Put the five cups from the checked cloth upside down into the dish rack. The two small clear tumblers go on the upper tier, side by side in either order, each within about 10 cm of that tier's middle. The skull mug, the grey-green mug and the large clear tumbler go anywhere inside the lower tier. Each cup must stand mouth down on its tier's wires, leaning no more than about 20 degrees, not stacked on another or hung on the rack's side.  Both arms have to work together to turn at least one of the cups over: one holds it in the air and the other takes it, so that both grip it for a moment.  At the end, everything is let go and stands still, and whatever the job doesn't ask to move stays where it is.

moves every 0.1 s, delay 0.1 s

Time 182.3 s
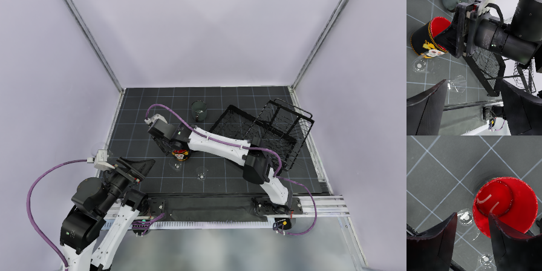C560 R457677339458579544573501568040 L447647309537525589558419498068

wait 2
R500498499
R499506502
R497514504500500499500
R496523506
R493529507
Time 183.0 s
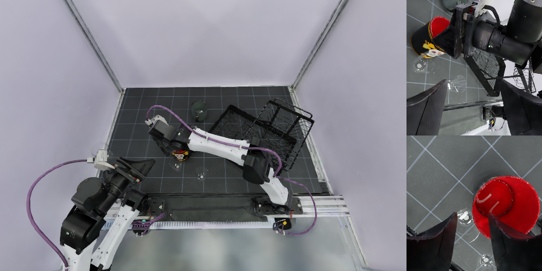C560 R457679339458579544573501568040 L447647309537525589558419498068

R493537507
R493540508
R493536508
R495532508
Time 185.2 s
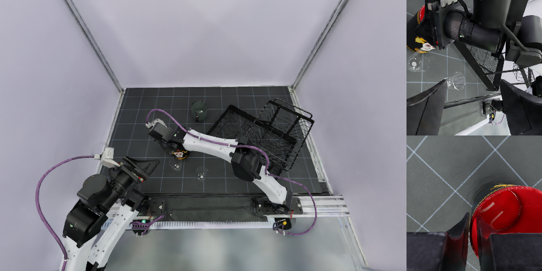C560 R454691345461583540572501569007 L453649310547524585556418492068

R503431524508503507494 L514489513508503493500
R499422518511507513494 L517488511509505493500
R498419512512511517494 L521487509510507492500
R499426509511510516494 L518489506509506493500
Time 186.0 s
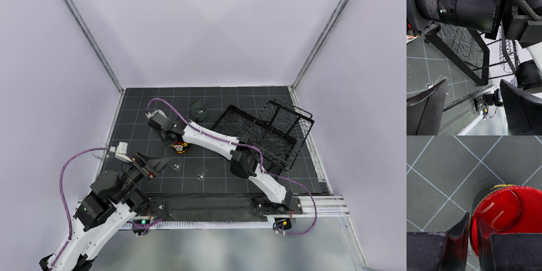C560 R455684350462581544576501565007 L462648314558513580548415478068

R499428509511506514494 L496493504502497498500
R498425509512506515494 L502495502503500498500
R499419501511509520494 L511497502504504497500
R498416493510511524494 L520500502506507495500
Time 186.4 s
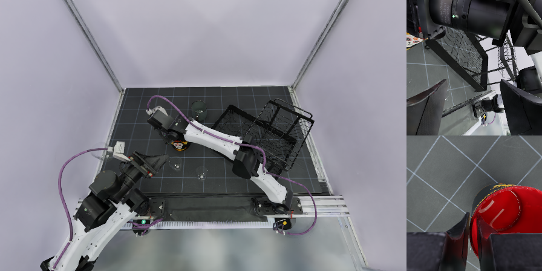C560 R456676351461577550580501560007 L461647315556509583547414478068

R497426489508510523494 L520501502505507495500
R501432484505510525494 L522498502507507494500
R503439483503510527494 L522492503509505493500
R504457488502508522494 L518492503508504494500
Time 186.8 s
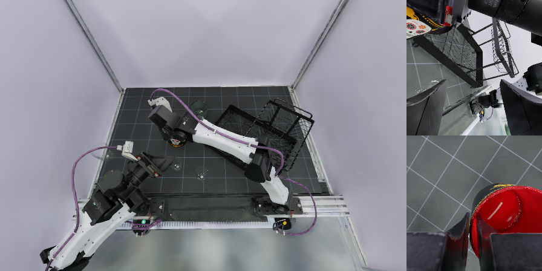C560 R457661348454568557583512554007 L468649316563504578542414471068

R508453493500508524494 L520493502507504494500
R509447496500508529494 L518492504508502493500
R516444501498508533494 L520493504509502493500
R522439503496507536494 L522494502509503493500
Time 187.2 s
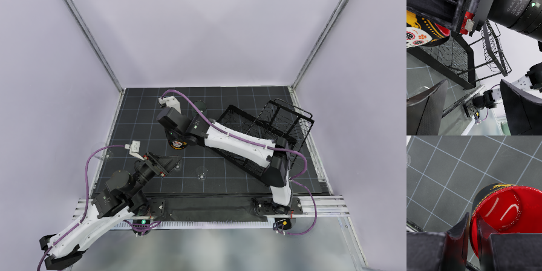C560 R463655342449562560585526545007 L476649316568496573534413464068

R523434510495506538494 L519491504509501493500
R523435516494505540494 L517488505510500493500
R510448511496502532494 L510488504508500495500
R508453508495499531494 L509488505508499495500
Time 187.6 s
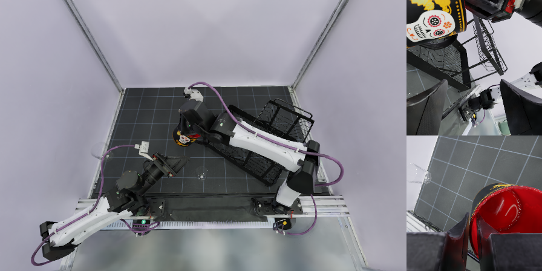C560 R474644346443553562582546535007 L482650316569490571530413460068

R508455506494497532494 L509488504508499495500
R504462504495496528494 L508492503507500496500
R512456506495496530494 L509496504507500497500
R515447508496496533494 L508494504507500497500
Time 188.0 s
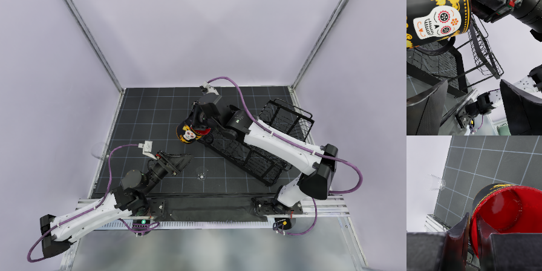C560 R483641349438549562574562525007 L485649318569484571526414456068

R508450504497495531494 L507492502507500497500
R512447504497495533494 L508493503507500497500
R513445504497494534494 L508492504507500497500
R506451500498492531494 L506493503506500497500
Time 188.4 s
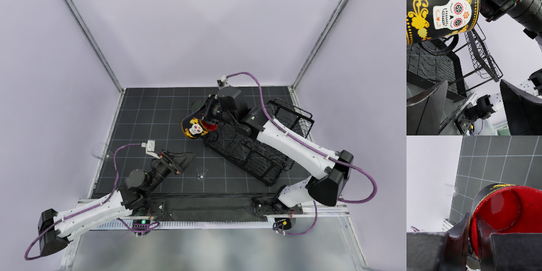C560 R490636353434543561565574518007 L487648320568480571524415453068

R513450501497493532494 L507493504506500497500
R515446500497492534494 L506492504507500496500
R520445499495491537494 L508491506508500496500
R525443499495492538494 L510492506508500496500
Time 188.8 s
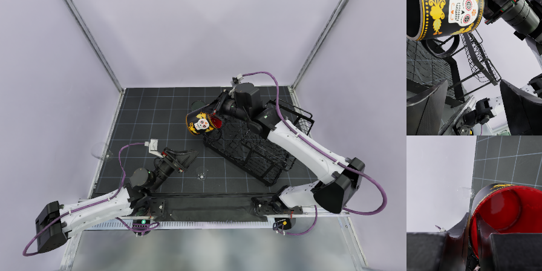C560 R500632356428534561548588507007 L491648322567477570522415451068

R523443496495491539494 L511486508509500495500
R518446490496489537494 L510480507509501494500
R509451486498487532494 L507478505509501494500
R506455484499487529494 L506474504509501494500
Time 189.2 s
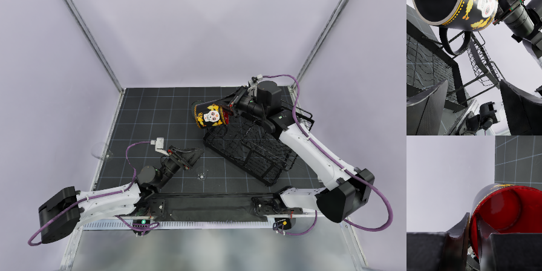C560 R510627360425523562527596497007 L494651325566476571523416451068

R505459483499487527494 L507469503510502493500
R506463484499488526494 L509471504509502494500
R505465485501489522494 L508473503508502496500
R503466486502490520494 L508474502508502496500
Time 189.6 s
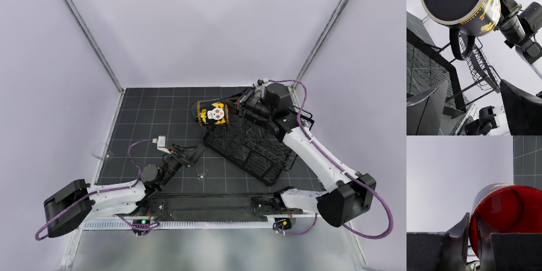C560 R514624359421514560509599489007 L497648327565472570519417448068

R502468485502490519494 L507475502508502496500
R504470485502490519494 L509478504508501497500
R504472485502491517494 L508481504507501498500
R504473486502491516494 L508480504507501497500
